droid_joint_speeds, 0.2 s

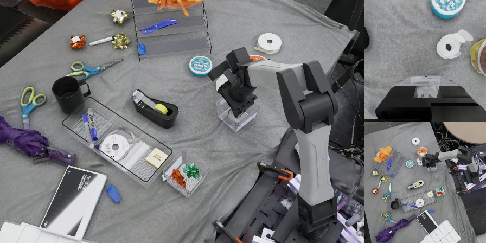R joints -32 122 77 -28 -6 -18, 348 -214 30, 30 -7 -95, -23 -97 0, 10. Camera 55 479 1151, 32 -43 -85, -80 -59 0

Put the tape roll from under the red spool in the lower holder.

[-0.01, 0.00, -0.01, 0.02, -0.01, -0.01, 0.76]
